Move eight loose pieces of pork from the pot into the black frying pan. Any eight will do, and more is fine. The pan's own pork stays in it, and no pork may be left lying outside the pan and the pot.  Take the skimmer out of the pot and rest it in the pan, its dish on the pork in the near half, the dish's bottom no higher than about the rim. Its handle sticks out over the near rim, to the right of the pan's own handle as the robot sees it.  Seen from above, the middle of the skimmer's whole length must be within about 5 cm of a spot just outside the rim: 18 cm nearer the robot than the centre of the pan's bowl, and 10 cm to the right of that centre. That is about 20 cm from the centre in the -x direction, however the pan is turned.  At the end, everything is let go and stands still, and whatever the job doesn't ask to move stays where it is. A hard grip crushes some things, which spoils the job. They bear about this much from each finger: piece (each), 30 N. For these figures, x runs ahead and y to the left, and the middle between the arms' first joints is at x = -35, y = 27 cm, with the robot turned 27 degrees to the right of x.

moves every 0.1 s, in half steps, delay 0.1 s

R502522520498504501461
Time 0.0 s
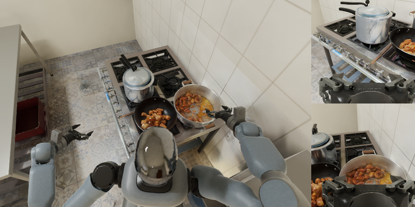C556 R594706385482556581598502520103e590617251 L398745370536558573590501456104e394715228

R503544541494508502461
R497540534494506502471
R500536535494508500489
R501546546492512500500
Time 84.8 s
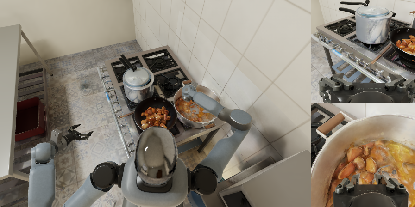C556 R582774446525587542586500449037e617686345 L398745370536558573590501456104e394715228

R515514502
R515514502e504524499
R515514502499502498500e504526499
R513516501
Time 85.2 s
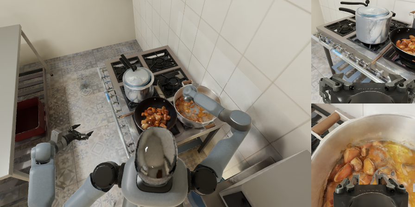C556 R584776446526587542585500448037e617689345 L398745370536558573590501456104e394715228

R509510502
R504504501
hold
hold
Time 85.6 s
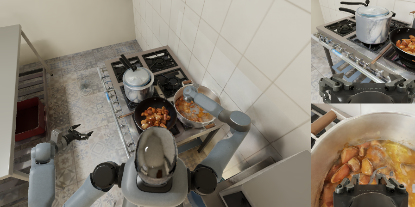C556 R586778447526587541585500447037e617691345 L398745370536558573590501456104e394715228

hold
R512514511
R520524526
R522534525
R516534520
R514532513
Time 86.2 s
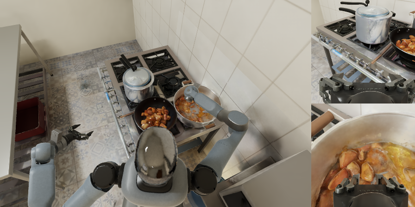C556 R588783451526587541585500447037e616693346 L398745370536558573590501456104e394715228

R512524511
R509518508
R506514507
R507514504
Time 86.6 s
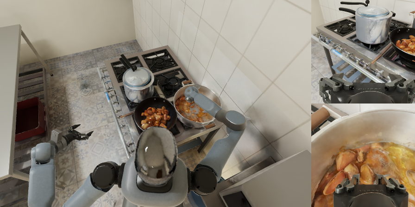C556 R590787453526587541585500447037e614695347 L398745370536558573590501456104e394715228

R507514502
R507514502
R507514504
R507512502
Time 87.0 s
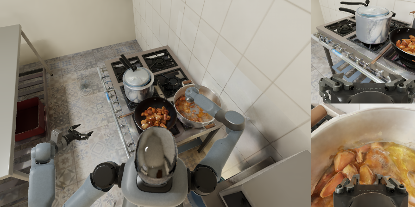C556 R591789454526587541585500447037e614696348 L398745370536558573590501456104e394715228

R504508501500502500494
R502504499500502500494
R501504498500502500488
R503502497498500501488
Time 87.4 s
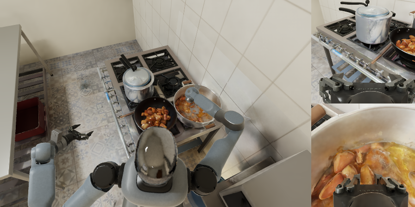C556 R592790455526587542585500447032e613696348 L398745370536558573590501456104e394715228

R503504497498500499488
R501504498500502500488
R501502498500500500488
R501502498500500500494
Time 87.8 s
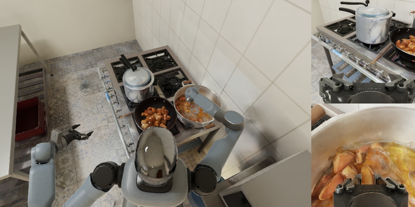C556 R592790455526587541584500446027e613696348 L398745370536558573590501456104e394715228

R501502498499500498494
R501502498499500498494
R501502498500500500504
hold
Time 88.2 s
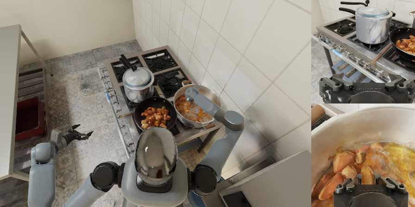C556 R592790454526587542584500446027e613696348 L398745370536558573590501456104e394715228

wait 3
R504486501
R506470500
R497448503
R481428507502498501500
R448416507502488501500
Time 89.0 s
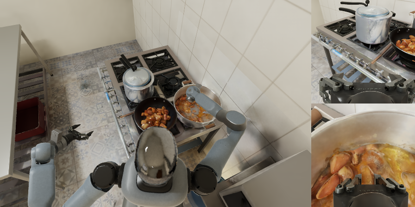C556 R593785453527588540584498446027e615694347 L398745370536558573590501456104e394715228

R428412502502482501500
R410414497503476503500
R405416494505474503500
R407426494505474503500
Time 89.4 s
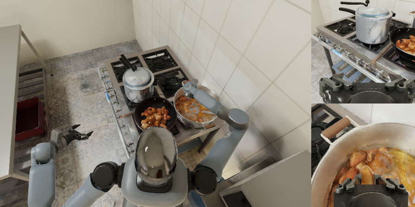C556 R580771451522588543590498457027e615687347 L398745370536558573590501456104e394715228

R410434492502472501500
R415450493502474501500
R417460495503476503500
R441474498503484503500
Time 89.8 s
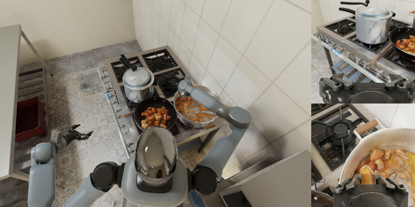C556 R564761448514588546597498474027e613683347 L398745370536558573590501456104e394715228

R441478498502484501500
R428484496502478501500
R437484499503482503500
R441492498502484501500e486484508
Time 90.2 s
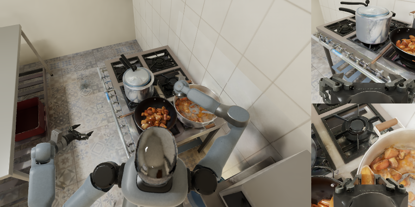C556 R553760446507588547599499487027e611682348 L398745370536558573590501456104e394715228

R430500495502478501500e481482512
R440500494502482501500
R449506496502484501500
R437512497502480501500
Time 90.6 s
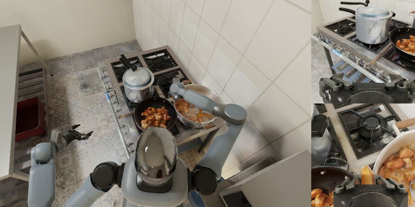C556 R543762445501588548600499499027e608680350 L398745370536558573590501456104e394715228

R444514493502482501500e479486512
R446514493502484501500e476480511
R441514496502480499500
R445510497502484501500
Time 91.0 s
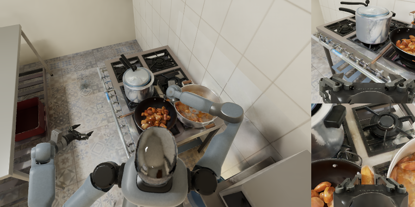C556 R532767443495588548599499511027e605679353 L398745370536558573590501456104e394715228

R449512496502486501500
R438518495502482501500e463478517
R444514493501486502500e463470515
R452506499502488499500
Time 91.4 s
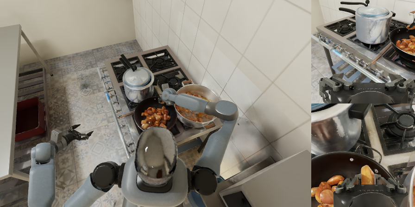C556 R521772440489588546597500523027e599678356 L398745370536558573590501456104e394715228

R437510499502484501500
R444512495501486502500
R453514495501490502500e462482513
R451512502502490501500e458478514
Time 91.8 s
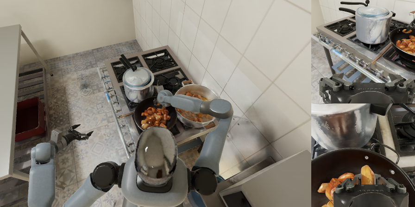C556 R511777439485588545595500532027e593678359 L398745370536558573590501456104e394715228

R448508498502490501500
R468500503502494501500
R476504505
R474508505
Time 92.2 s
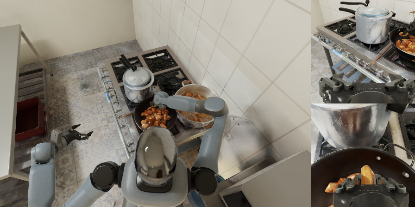C556 R505780438483588545593500536027e588677361 L398745370536558573590501456104e394715228

R474510503
R478506504502496501500e481496506
R481502506e485494504
R483498507
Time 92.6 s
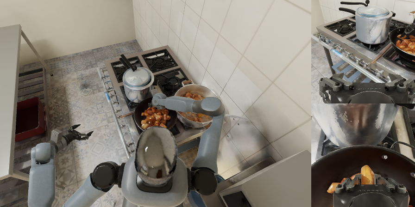C556 R502784438483588544593500537027e585678362 L398745370536558573590501456104e394715228

R481498506
R481500506
R482500503
R486498502501498502514
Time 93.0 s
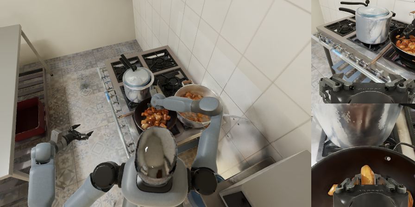C556 R500785438483588545593499537027e583678363 L398745370536558573590501456104e394715228

R488496501501498502511
R490494501501498502507
R491490505
R491490505
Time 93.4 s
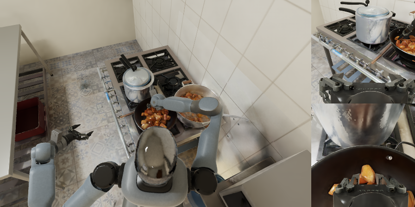C556 R500786438482588544593500538037e582679363 L398745370536558573590501456104e394715228

R491490505
R492492502
R492492502
R494496502
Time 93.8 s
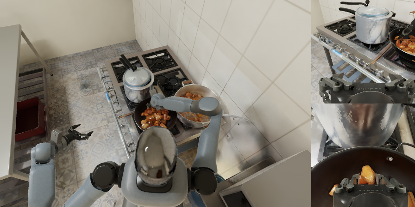C556 R499785438482588544593500538037e582679363 L398745370536558573590501456104e394715228

hold
hold
hold
hold
R519468494
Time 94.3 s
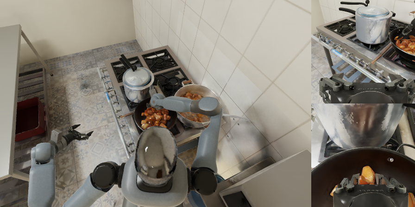C556 R499785438482588545592500538037e583678362 L398745370536558573590501456104e394715228

R540436488
R565418488497496497519
R578424482494492495519e547418455
R585426484494492493513e541412449
